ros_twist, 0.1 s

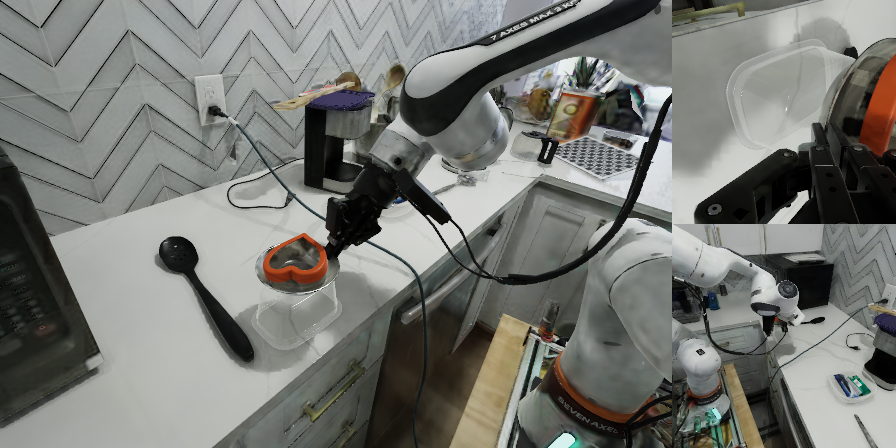R 425 126 117, 22 58 -79, 27 74 62, 8. Camera 159 515 477, 47 -70 -54, -81 -59 6

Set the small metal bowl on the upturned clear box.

twist: {linear: {x: -0.003, y: 0.002, z: -0.001}, angular: {x: 0.00, y: 0.00, z: 0.00}}
gripper: {position: 0.000}
